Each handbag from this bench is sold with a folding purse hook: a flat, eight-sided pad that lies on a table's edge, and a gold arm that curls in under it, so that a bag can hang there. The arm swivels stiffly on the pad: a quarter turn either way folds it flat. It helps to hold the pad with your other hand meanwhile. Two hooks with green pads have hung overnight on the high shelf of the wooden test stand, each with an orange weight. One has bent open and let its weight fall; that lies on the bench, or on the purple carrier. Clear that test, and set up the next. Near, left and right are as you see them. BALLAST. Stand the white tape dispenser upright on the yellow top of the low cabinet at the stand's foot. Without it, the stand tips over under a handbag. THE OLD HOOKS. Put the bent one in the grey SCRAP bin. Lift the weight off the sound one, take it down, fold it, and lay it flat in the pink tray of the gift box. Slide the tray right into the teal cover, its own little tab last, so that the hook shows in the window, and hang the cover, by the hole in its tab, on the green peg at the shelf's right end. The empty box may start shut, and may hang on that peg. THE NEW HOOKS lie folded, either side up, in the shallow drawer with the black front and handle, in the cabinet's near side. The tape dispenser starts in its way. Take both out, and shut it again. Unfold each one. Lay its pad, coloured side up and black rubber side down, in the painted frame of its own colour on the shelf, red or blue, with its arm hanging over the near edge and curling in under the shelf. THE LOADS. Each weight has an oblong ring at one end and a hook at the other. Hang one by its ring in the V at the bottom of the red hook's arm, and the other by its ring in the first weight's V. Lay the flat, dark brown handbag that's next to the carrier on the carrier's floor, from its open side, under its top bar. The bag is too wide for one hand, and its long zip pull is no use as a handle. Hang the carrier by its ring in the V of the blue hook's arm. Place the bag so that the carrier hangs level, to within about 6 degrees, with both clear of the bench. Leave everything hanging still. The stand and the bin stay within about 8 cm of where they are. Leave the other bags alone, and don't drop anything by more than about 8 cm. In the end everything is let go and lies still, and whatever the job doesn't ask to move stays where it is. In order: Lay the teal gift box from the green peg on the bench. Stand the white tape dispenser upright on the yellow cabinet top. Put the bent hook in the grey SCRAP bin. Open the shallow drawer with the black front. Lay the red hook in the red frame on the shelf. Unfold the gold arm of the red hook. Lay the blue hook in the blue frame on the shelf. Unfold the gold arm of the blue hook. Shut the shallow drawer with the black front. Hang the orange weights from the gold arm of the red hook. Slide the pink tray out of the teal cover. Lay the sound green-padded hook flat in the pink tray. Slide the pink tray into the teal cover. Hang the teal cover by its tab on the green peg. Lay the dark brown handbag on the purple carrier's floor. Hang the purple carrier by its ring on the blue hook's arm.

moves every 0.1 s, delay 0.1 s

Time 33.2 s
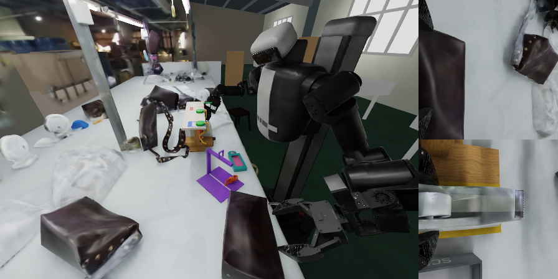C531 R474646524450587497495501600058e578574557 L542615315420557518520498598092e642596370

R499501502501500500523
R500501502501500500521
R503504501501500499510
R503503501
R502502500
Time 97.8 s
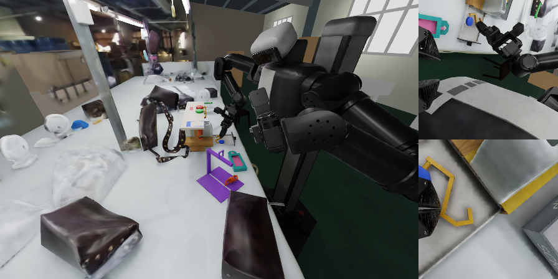C531 R522660522476595518559500581000e526530548 L551575400515537592594465499024e617562312

R500494492500500501540
R501497490500500500540
R502498490500500499524
R501498490500500500511
R501498492500500500505
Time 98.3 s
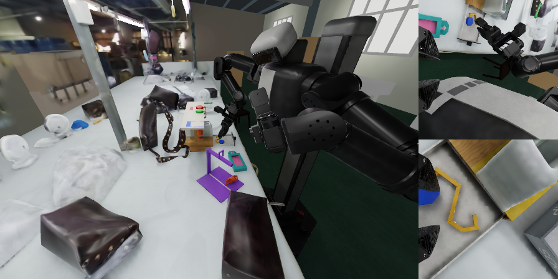C531 R521658518475595519560500580047e525530547 L551575400515537592594465499024e617562312

R502499492
R501498493
R501498494e501503502
R500498494e502503502
R501499495
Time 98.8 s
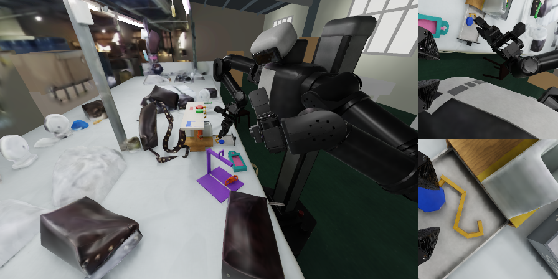C531 R522658515476595519560499580048e524532546 L551575400515537592594465499024e617562312

R501499495
R501499496
R501499496
R500499496
R501499496
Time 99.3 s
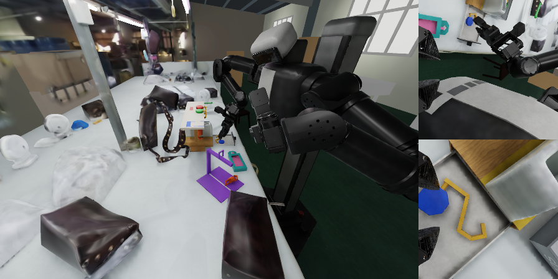C531 R522657514476595519560500580048e524533546 L551575400515537592594465499024e617562312

R501499496e503503503
R501499496e504503504
R501500497
R500500497
R500499497
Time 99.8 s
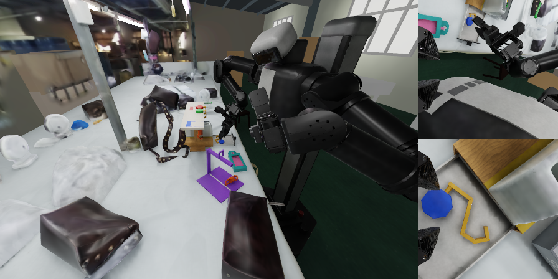C531 R522657512476595519560499580048e524535547 L551575400515537592594465499024e617562312

R500499497
R500499496
R501499497
Re504501503
Re504500504
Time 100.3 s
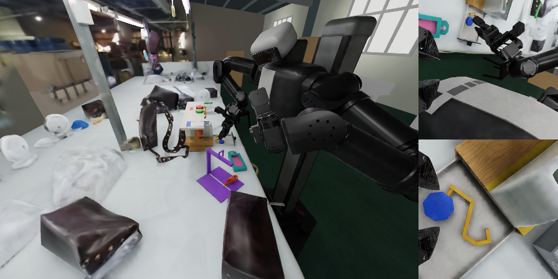C531 R522657511476595518560500580048e525535547 L551575400515537592594465499024e617562312

hold
hold
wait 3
R497504501498499498500
R494507501496498496500
R491506503497500498500
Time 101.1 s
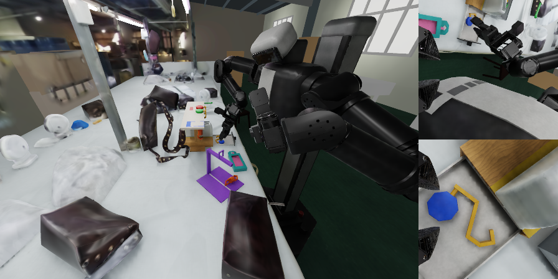C531 R523659511480597515558499582048e526535548 L551575400515537592594465499024e617562312

R492504502
R497506501
R499509500
R500509500
R500507500
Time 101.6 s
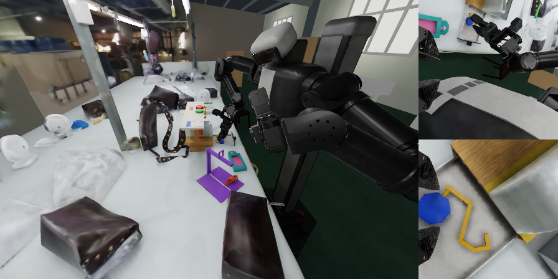C531 R521662511480597514558500581048e528534550 L551575400515537592594465499024e617562312

R499504500
R499502500
hold
hold
R500500499500500500460
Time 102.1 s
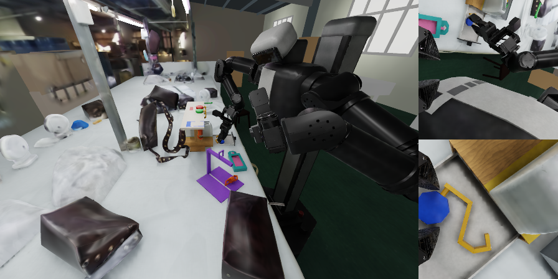C531 R521663511480597514559500581048e528536550 L551575400515537592594465499024e617562312

R500500499500500500460
R500500500500500500460
R500500500500500500460
R500500500500500500460
R500494500
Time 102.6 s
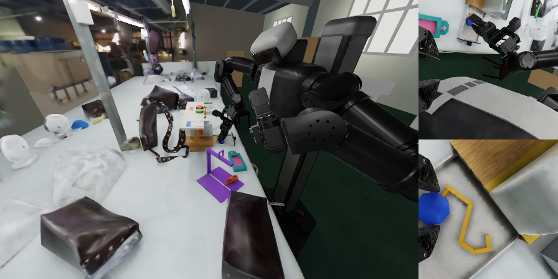C531 R521663511480597515559500581043e528534550 L551575400515537592594465499024e617562312

R500488500
R500485500
R499484500
R499484499
R499484499
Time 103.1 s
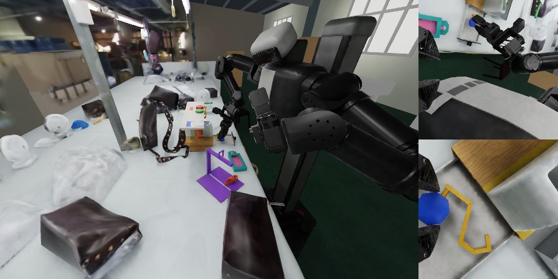C531 R521656511480597514558500581043e530529551 L551575400515537592594465499024e617562312

R500484500e509488505
R500486500e509489505
R499492499
R500497499
hold
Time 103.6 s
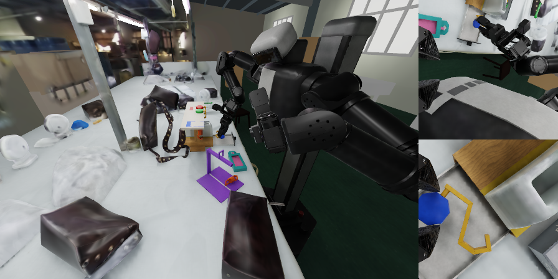C531 R521652511480597515559500581043e532526553 L551575400515537592594465499024e617562312

hold
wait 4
R500500492498499500490e500502501
R499500469492495500490e502507503
R499497439484490501490e506513505
R498490416478486502490e509517508
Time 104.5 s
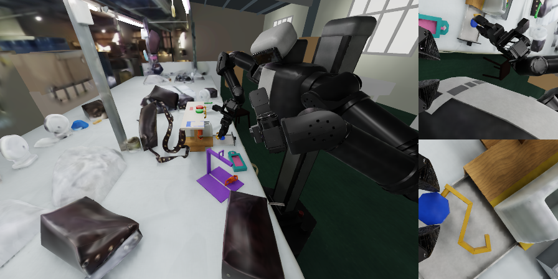C531 R521651499479598502552509585043e534528554 L551575400515537592594465499024e617562312

R500479404475483503490e512520509
R498466403473482506490e516520510
R499456409474481508490e519519511
R500450423477481510490e521517511
R500449439480482512490e522514510
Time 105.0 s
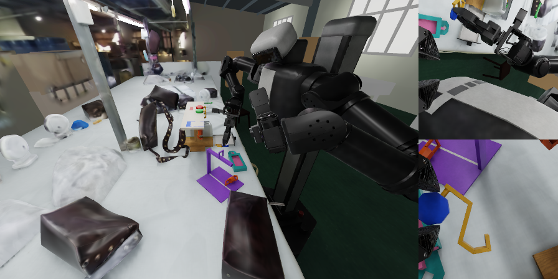C531 R523632450478584449516554583043e542536559 L551575400515537592594465499024e617562312

R500454456484484512490e522510509
R501463471489487511490e519507508
R500473482493491509490e514505505
R501484490496495505490e508503503
R500494497499498502490e503501501
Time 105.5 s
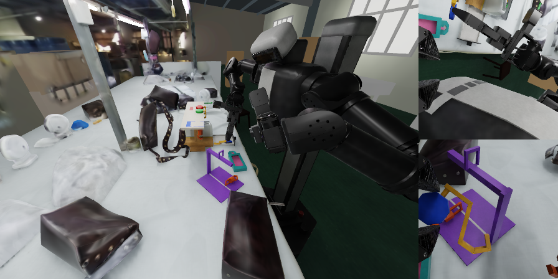C531 R524618439478572434493566574043e549540563 L551575400515537592594465499024e617562312

hold
hold
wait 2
R499498497499498501490e498500499
R495495492499494505490e493499497
R490492485498489511490e485498494
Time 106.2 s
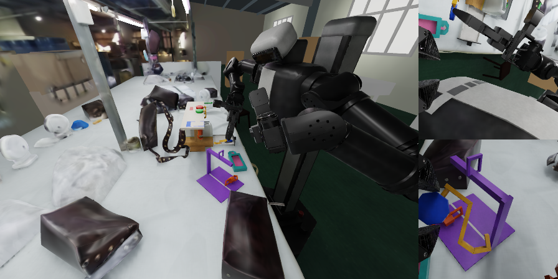C531 R524616438478570432488567573043e548540562 L551575400515537592594465499024e617562312

R489487476496484515490e477497491
R490484470495479518490e472497487
R491481464495474521490e468498483
R494479459495471522490e464500479
R498477455494470523490e463503475
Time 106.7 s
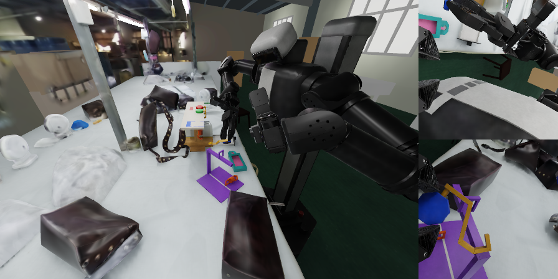C531 R521606419490556418435559548043e533539553 L551575400515537592594465499024e617562312

R502476454493469523490e463505472
R504476456494469522490e465507469
R502476457495471521490e467510467
R499474458494475519490e470512466
R496473461494478517490e475513466
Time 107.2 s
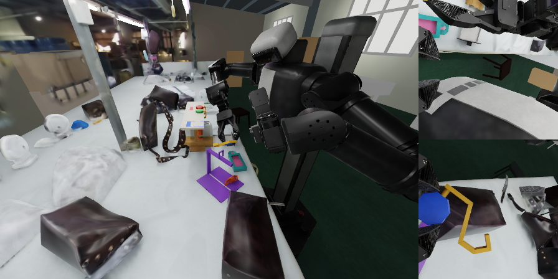C531 R524596400514548414406533503043e519542540 L551575400515537592594465499024e617562312

R494473465495482515490e479514468
R491472468495486512490e483514470
R491474473496489509490e486513473
R490478478497493507490e490512478
R492482484497496505490e493509484
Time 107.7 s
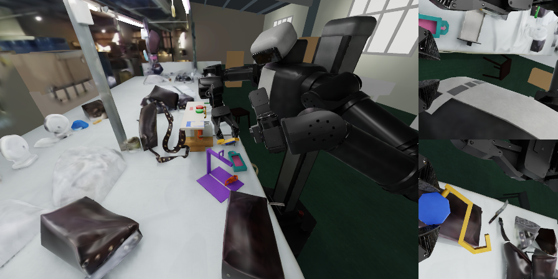C531 R521585386525547416403512478043e511548526 L551575400515537592594465499024e617562312

R495488490498498502490e497506491
R498495496e499503496
R500499498
hold
hold
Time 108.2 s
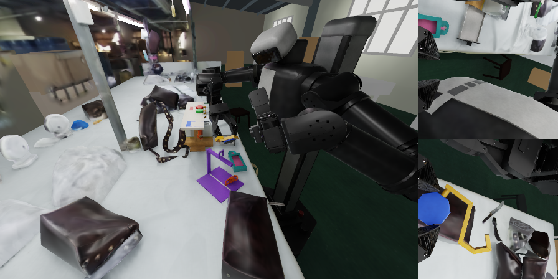C531 R519582384526546415403510476043e510550523 L551575400515537592594466499024e617563312

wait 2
L498499500500500501500e500500500
L494499499500500505500e501500500
L487498497499499510500e502501501
L482496495498498514500e502501501
L478494493498499518500e503501501
L475492492497499522500e503501501
L474490490495500525500e504502502
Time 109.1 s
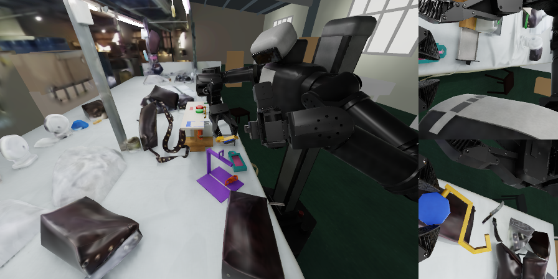C531 R520582384526546415403510476043e510550523 L542573397503543590600492501024e618563313

L474488489494500528500e504502502
L476486488493501529500e505502502
L478486487491502530500e505501502
L481486486489504531500e505501502
L484487486487504530500e505502502
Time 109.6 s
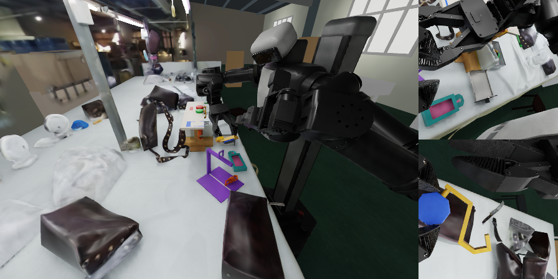C531 R520582384526546415403510476043e510550523 L530567391480553582590544494024e620564314

L488489486485505529500e505502502
L492491487484506528500e506502502
L495495487483507527500e507501503
L497499486482507524500e507501503
L498502485482507521500e506501502
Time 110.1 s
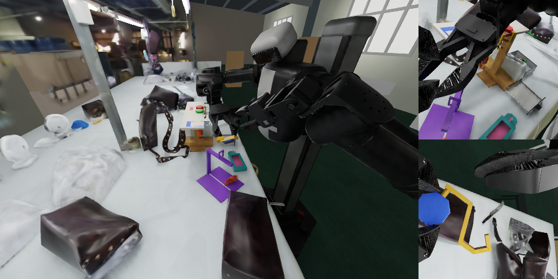C531 R520582384526546415403510476043e510550523 L526564384460562568558574466024e623565315

L499504485482506519500e505501502
L500506486482506517500e506502503
L501507487484506514500e505501502
L502507488486505511500e504501502
L501506489488503508500e503501502
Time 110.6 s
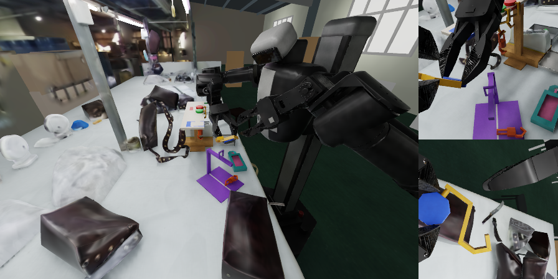C531 R520582384526546415403510476043e510550523 L526567377449568553532572438024e625565316

L501505491491502506500e502500501
L501503495495502504500e502500500
Le500500500
hold
hold
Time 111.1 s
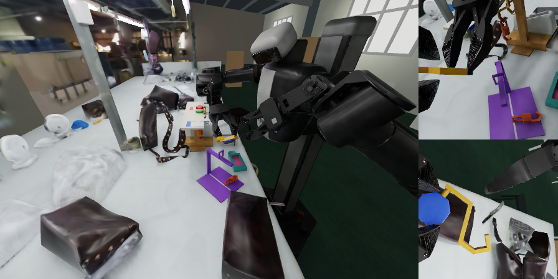C531 R520582384526546415403510476043e510550523 L527568375447569549526568432024e626565316

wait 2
L496504503
L494508506499501501500
L494511508
L494512509
L494511509500502500500
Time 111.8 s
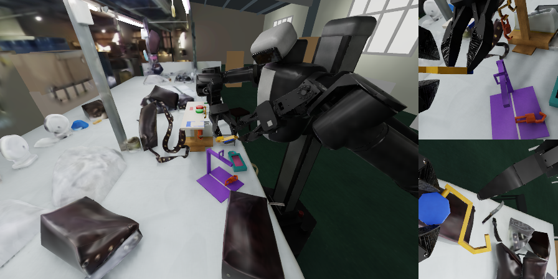C531 R520582384526546415403510476043e510550523 L523573377446569548525568431024e625565316

L496509508
L496508506
L497507505
L497505504
L498503503
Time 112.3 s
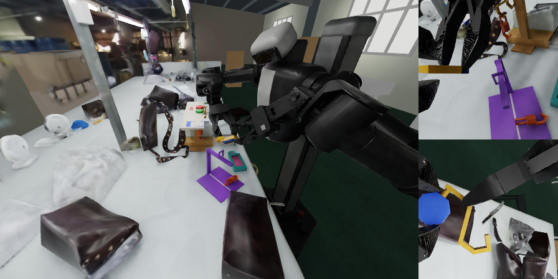C531 R520582384526546415403510476043e510550523 L521576379447569549524568431024e624564315

L499502502
L500501502500500500485
L500501501500500500485
L500501501500500500489
hold
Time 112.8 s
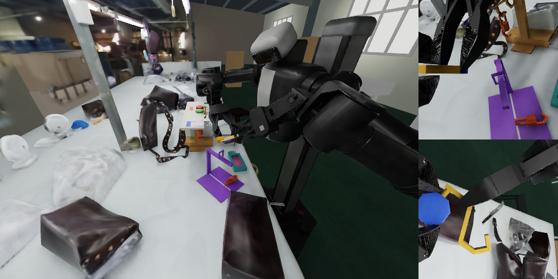C531 R519582384526546415403510476043e510550523 L521576379446569549524568430011e624565316

hold
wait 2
L501501500507496498500
L501503498514492496500
L502504498517490495500
L502504498517490495500
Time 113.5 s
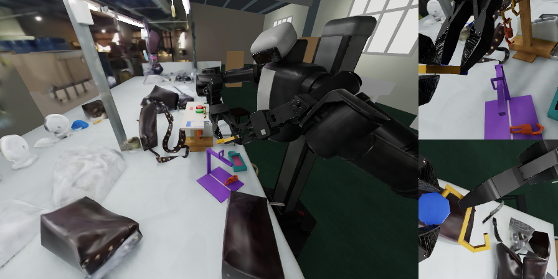C531 R519582384526546415403510476043e510550523 L521577379444564554532576443011e629569320

L502504498517489495500
L503504498517489494500
L503504499517490495500
L503504499517490495500
L503504499517490495500
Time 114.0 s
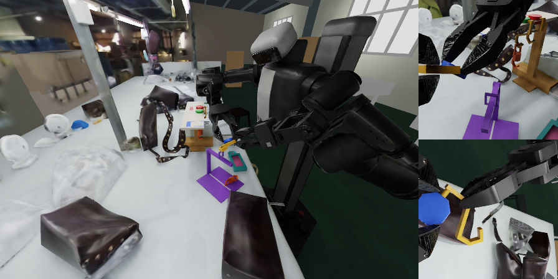C531 R519582384526546415403510476043e510550523 L522579378438551560546585475011e639577332

L503505500516490495500
L503505500517490495500
L503504500517489495500
L503504501517489494500
L503504501516490495500
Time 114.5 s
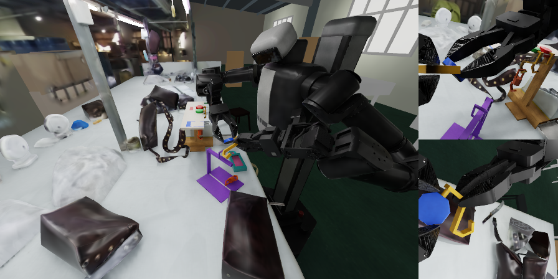C531 R519582384526546415403510476043e510550523 L523581378430538561555583512011e648581347

L503503501510494497500
L503503501509495497500
L502503501511494497500
L502503501511494497500
L502503501510494497500
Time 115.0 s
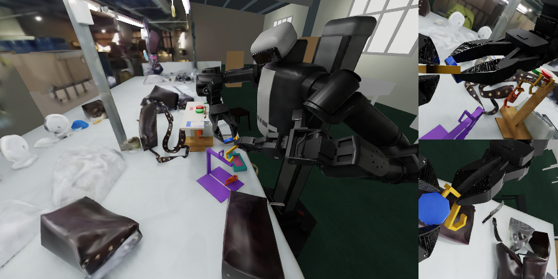C531 R519582384526546415403510476043e510550523 L524582378425531559556577531011e654581356

L502502501509494496500
L502502501509494496500
L502502501507495498500e511487504
L502502501508495498500e512485501
L503503502508496497500
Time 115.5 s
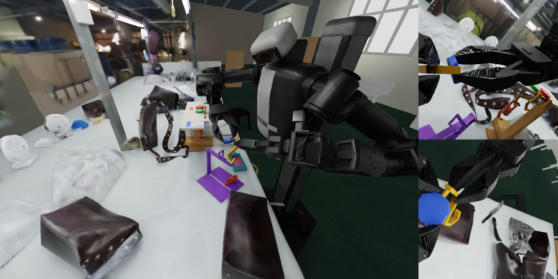C531 R519582384526546415403510476043e510550523 L525582378421525555555568548011e659578363

L503503502509495497500
L502503502508495497500
L502502502508495497500e511483499
L502502502509495497500e511479494
L503503503509495497500
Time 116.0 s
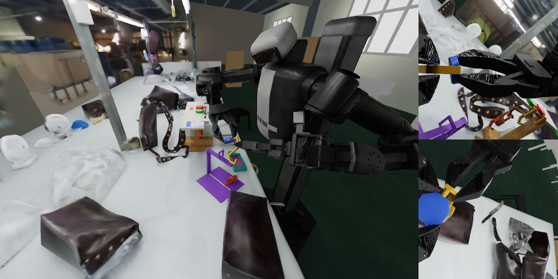C531 R519582384526546415403510476043e510550523 L525583379417520552552559561011e663573365

L503503502508496497500
L502501501505498498500e505490497
L501501501e503491492
hold
hold
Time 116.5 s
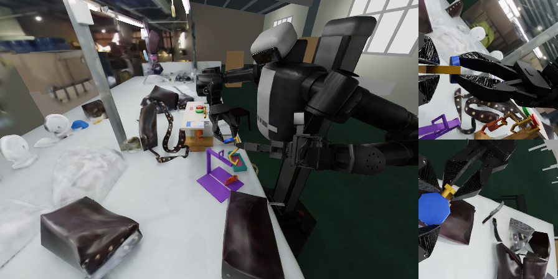C531 R520582384526546415403510476043e510550523 L526584379415519550551553568011e665568364

hold
hold
L500500500499500500514
L500500500499500500514
L500500500500500500511
hold
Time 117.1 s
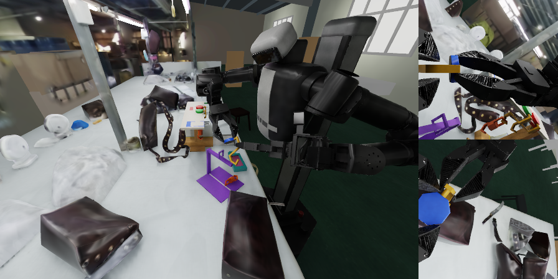C531 R520582384526546415403510476043e510550523 L526584380415519550552553567023e665568364

hold
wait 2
L502499498
L503499497
L504500497e504488492
L504500497e504485489
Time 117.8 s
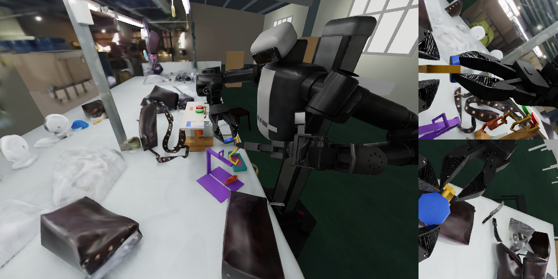C531 R520582384526546415403510476043e510550523 L527583379415518550551553568024e666567364

L504501498
L503500497
L503499498
L503499498e503489494
L504500497e503487492
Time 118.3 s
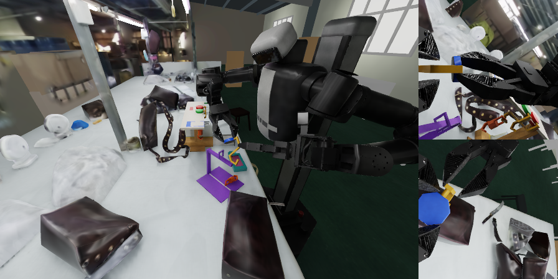C531 R520582384526546415403510476043e510550523 L528583378415518550551553568024e667563362

L504501498
L503500497
L503499498
L504500497
L503500498e502490495
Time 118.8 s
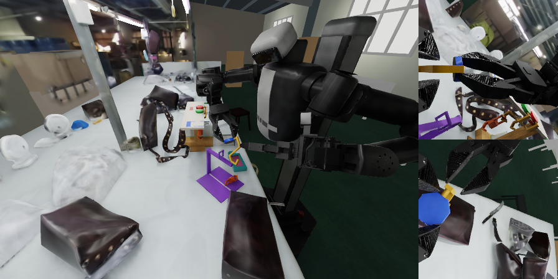C531 R520582384526546415403510476043e510550523 L530583377416519550552553567024e668559360

L501500498e501491494
hold
hold
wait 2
R500499501500498502490e499496500
R499499505502493506490e497486499
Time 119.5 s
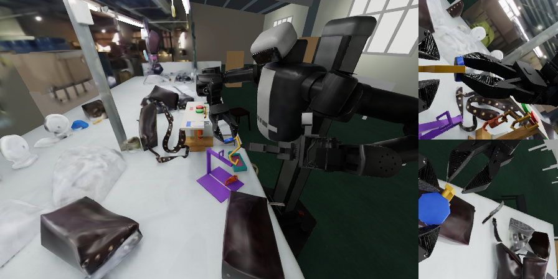C531 R520582384526546415404509475043e509547522 L531583377415519550552553567024e668557359

R498499513506488511490e494472498
R493499520510485516490e493459497
R488499528513483518490e495451497
R481499536516484519490e499447497
R474496540518486519490e503448498
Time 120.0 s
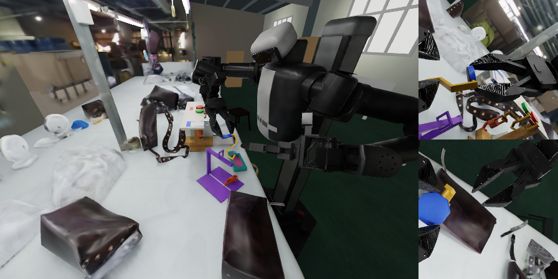C531 R516581395532567433414492450043e508532522 L531583377415519550552553567024e668557359

R473493540517489516490e506453499
R475492535514493513490e507462500
R483495524510496508490e506476500
R492497511505499503490e503490500
R497500503
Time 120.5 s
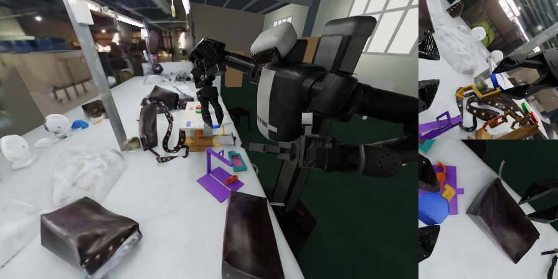C531 R507579409525584452422488438043e510516521 L531583377415519550552553567024e668557359

hold
hold
hold
hold
hold
hold
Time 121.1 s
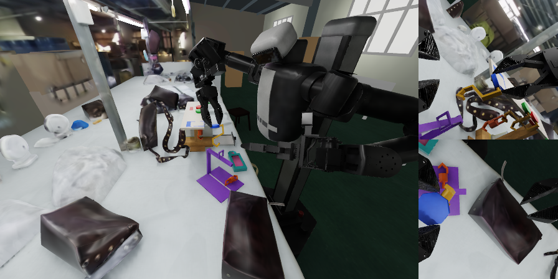C531 R506579409525584453422489438043e510513520 L531583377415519550552553567024e668557359

hold
R496503510505499502490e501493497
R484505531518499505490e503477489
R473501547527501507490e505464481
R475493539522502507490e507468484
R487494519510502504490e504484493
R496499505
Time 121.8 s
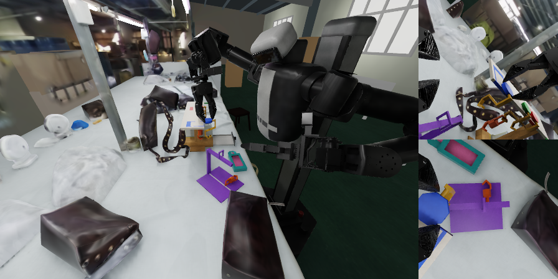C531 R498578425517597480422501437043e512504515 L531583377415519550552553567024e668557359

hold
hold
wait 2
R495501499
R489501497
R486502497499499500490
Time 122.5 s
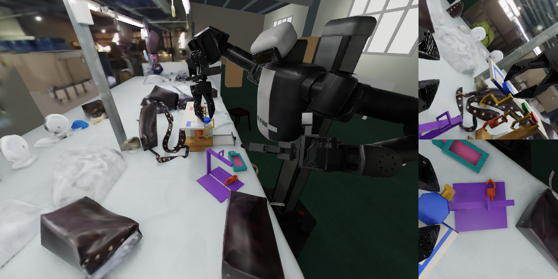C531 R495579424516597480422500437043e511504514 L531583377415519550552553567024e668557359

R486503497
R486503498
R486503497
R489502497499500500490
R493503498
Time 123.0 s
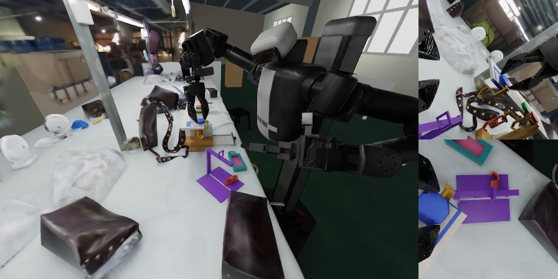C531 R488580423516597479423500437043e510505512 L531583377415519550552553567024e668557359

R495504499
R496505500
R498504499
R499504499
R500504500
